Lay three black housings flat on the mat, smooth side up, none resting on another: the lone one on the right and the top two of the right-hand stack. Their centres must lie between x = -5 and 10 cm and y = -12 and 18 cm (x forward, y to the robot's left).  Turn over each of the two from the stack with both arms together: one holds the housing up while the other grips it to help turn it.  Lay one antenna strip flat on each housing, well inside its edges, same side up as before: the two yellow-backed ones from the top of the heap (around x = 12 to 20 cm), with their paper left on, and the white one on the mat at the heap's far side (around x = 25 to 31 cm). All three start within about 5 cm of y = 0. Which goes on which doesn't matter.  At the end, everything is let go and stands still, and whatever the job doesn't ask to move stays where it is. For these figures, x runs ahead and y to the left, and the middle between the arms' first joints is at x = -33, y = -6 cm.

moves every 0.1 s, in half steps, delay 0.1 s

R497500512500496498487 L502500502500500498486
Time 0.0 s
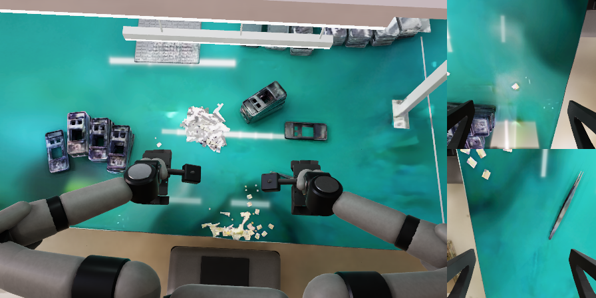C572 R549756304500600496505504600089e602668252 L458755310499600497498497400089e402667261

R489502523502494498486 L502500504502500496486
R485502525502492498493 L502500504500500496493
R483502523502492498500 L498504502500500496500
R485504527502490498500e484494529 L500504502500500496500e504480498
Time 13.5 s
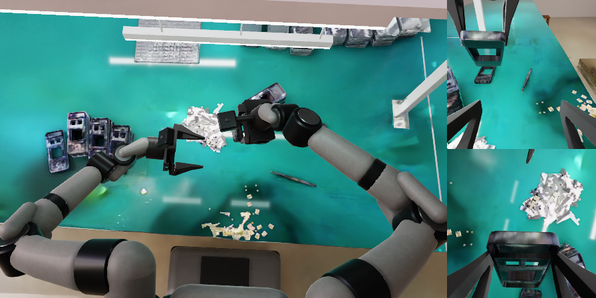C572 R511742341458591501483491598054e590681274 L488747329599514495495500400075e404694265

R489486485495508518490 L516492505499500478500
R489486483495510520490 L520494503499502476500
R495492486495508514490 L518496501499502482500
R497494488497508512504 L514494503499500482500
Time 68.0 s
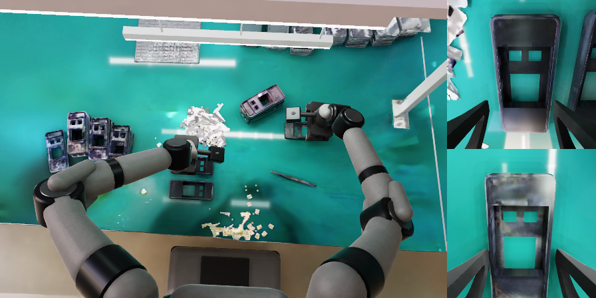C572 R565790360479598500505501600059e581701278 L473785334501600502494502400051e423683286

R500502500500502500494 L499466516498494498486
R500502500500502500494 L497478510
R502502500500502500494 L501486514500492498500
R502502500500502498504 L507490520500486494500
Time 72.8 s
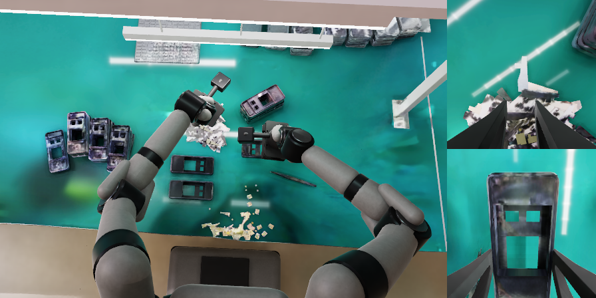C572 R531780341480598502507499600054e586697273 L492782374523591534580502440026e445712290

R467506482 L511504509500496496500
R469508480 L509506510
R467508478498498500490 L507506512502496496500
R467508480498498500504 L509504514
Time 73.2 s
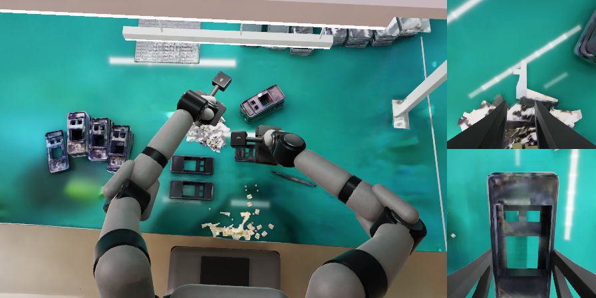C572 R526781338480598502507500600054e585699274 L493784376523591534582501443026e447713291

R467506484 L511502511
R473506485 L508504508
R475506485 L507502510502498498500
R483504489500498502490 L506500508
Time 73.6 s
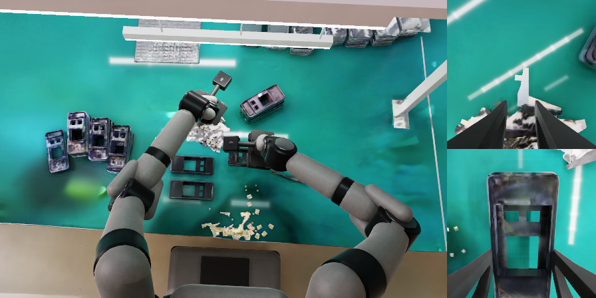C572 R521782336480598501507500600054e583701275 L494786377522591535583501444026e449713291

R483506491 L506498508
R485510491498498500504 L504500506
R485510489 L502498506
R483510489 L504498506
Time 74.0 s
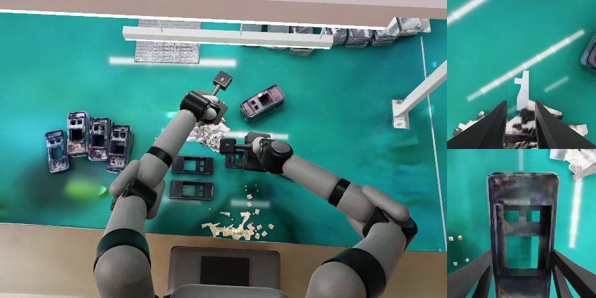C572 R518783335479598501506500600054e582702275 L494786377522591535584501445026e451713291

R489510491 L504498506
R489510491 L506498506
R492510492 L506496506
R492510492 L506494506
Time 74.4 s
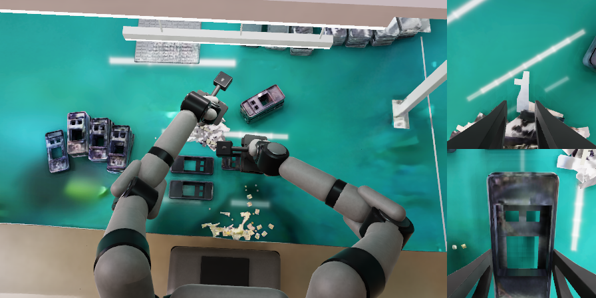C572 R516785333479598501506500600054e581703275 L494788378522591535584501445026e451713292

R491508490 L504494508
R492506492 L504494508
R494508494 L504492506
R494510494 L504492506
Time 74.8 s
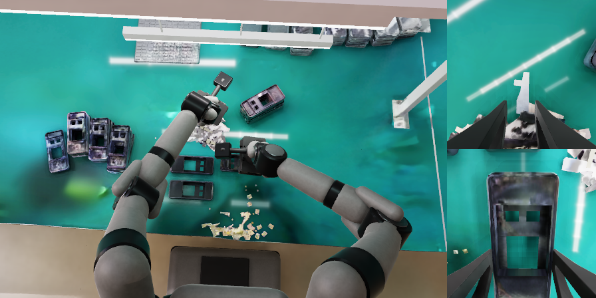C572 R515786333479598501506500600054e581704275 L494788378522591535584501445026e452713292

R494512492 L502496504
R492512492 L502496502
R492510492
R494508494
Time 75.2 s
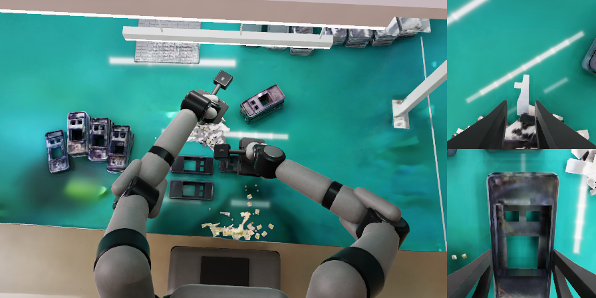C572 R515788332480598501506500600054e580705275 L495787378523591536584500445026e452713292

R496508496500498500490
R496506496
R496504496498498502504
R496502496
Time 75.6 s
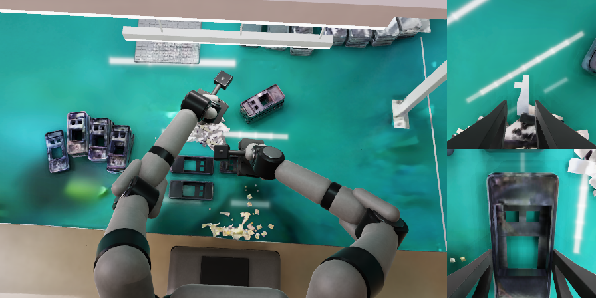C572 R515789332480598502507500600054e580706275 L495787378523591536584500445026e452713292

R496502496
R494500496
R496500498
hold
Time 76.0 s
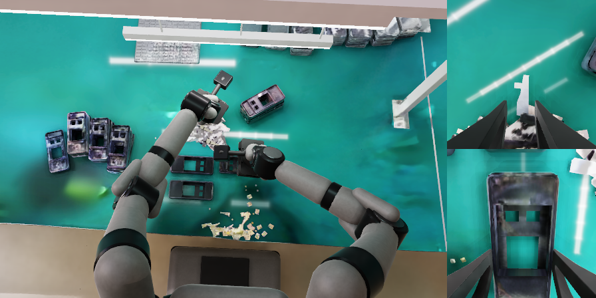C572 R515789332480598501506500600054e580706275 L495787378523591536584500445026e452713292

hold
hold
R498502498500498500506 L500504502
L502508502
R500506500 L506516500
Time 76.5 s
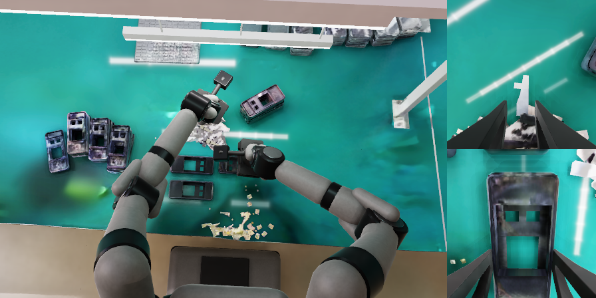C572 R514789332479598501506500600054e580706275 L495787378523591536584500445026e452713292

R500508498 L506520502500502500500
R500506498 L506518500
R500504500 L506514500
R500504500500500500522 L506510502
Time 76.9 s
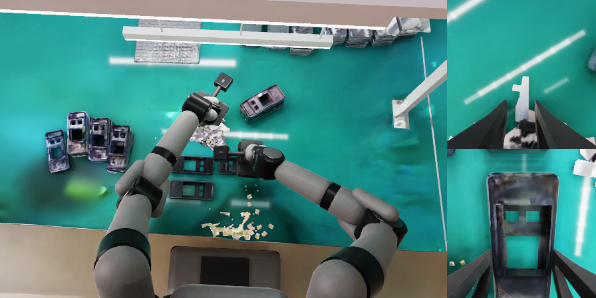C572 R514790332479598501506500600054e579706275 L495791379523591535583500445026e454713292

R500504500500500500522 L504508500
R500498502502500500514 L504506500
R500494502 L504504498
R502484502 L502504498500502500495
